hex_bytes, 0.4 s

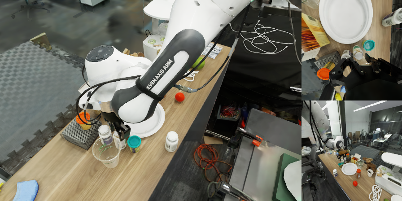R -119 632 396, 1 100 -2, 68 -2 -73, 45. Camera 723, 0 75 66, 100 0 0

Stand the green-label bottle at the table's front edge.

80A7FB7FF80A8037FBFFB
